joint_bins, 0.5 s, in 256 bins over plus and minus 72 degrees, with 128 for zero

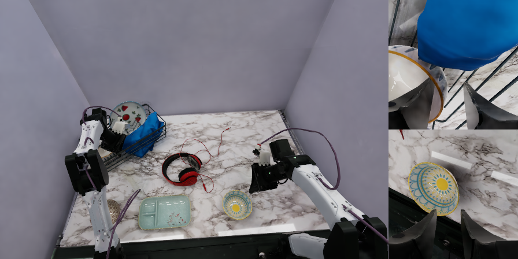R joints 3 70 52 -53 -26 -3, 218 -222 124, 26 45 -86, 23 -89 -39, 34. L joints 12 137 127 -69 14 37, 475 390 73, 22 -19 -96, -46 -88 7, 38. Camera -119 30 881, 66 -3 -75, -6 -100 -2

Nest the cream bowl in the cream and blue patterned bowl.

128 128 128 128 128 128 97 129 129 131 126 129 126 0
